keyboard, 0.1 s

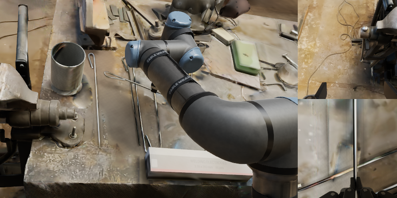R 215 831 815, 0 100 0, -31 0 -95, 6. L -437 499 292, -12 87 47, 98 2 21, 88. Camera 881, 17 73 67, 97 -23 0

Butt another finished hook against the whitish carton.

R> d8 w2 e6 x5
